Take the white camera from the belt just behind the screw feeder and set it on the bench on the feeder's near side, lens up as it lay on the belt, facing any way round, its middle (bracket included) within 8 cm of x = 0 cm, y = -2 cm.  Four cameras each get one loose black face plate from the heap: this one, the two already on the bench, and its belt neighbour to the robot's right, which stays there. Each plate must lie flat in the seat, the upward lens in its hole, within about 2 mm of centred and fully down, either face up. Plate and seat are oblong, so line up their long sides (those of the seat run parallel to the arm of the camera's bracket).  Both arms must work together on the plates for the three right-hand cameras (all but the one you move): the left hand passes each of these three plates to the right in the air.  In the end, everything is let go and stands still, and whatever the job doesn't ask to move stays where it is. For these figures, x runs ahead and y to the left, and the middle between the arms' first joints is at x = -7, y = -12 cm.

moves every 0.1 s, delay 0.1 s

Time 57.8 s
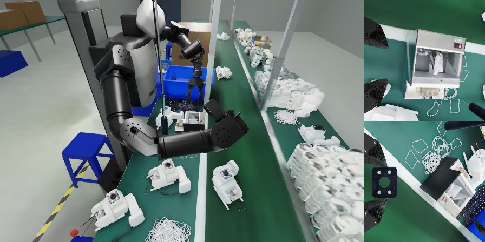C538 R541652408491582557580472553053e466598356 L522664503492590458400493503053e487576595

R505502492496501501504e505488496 L502504505504503499500
R505504487494501501500 L503506507506504499500
R506504486493502501500 L502506506506504499500
R506504486494502501500 L503506506506504499500
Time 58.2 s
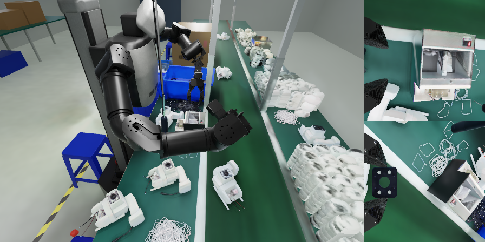C538 R543653404491585551582477553053e468595355 L523666506492593465400494508053e490577593

R506504487494501501500 L503506507506504499500
R504503491495501501500 L502505505505503499500
R505502492496501501500e506490499 L502506506505503500500
R505504489495501501500e506489498 L503506507505503500500
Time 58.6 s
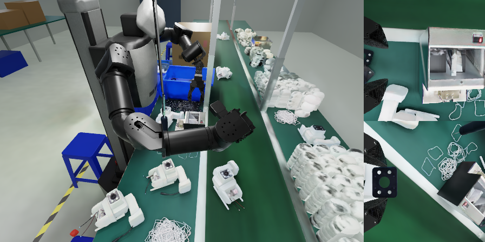C538 R545654399491589545583482553053e469594355 L524669509492596473401495512053e493577591

R506504485494501501500 L504507508506503500500
R506504486494501500500 L503508509506504500500
R506504487494501500500 L503508508506504499500
R505503490495501501500 L502506507505503500500
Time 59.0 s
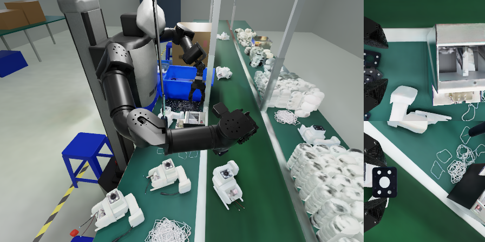C538 R547656394491592538584487553053e471591355 L526672512491598482402494516053e496578588

R505504491495501501500 L502506507504504500500
R506505489495502500500e506491500 L504508509505504500500
R506505487495502500500e506489499 L503510510506504500500
R505504485494501501500 L504510509506504500500
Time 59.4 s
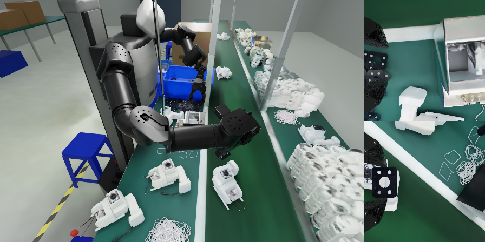C538 R549658390491594532585491552053e473590356 L527675516490599489403493521053e499578586

R506504486494501501490 L503510510506503500500
R505504490495501501490 L503508508505503500500
R504504490495501500504 L502509508505503501500
R505505490495501500500 L503510509505503500500
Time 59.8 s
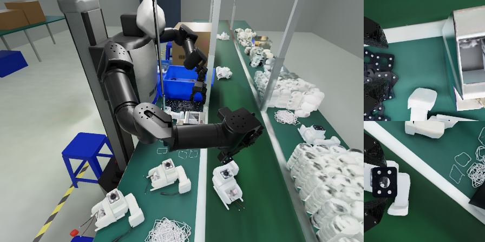C538 R551660384490597524586496551053e475588357 L528678519490599497404491525053e502578584

R505505490495502500500 L503511509505503500500e503506495
R505505490495502500500e506492501 L502512509505504501500e503506495
R505505490495501500500e506491501 L500513508504503501500
R504504488495501501500 L501512509505503501500
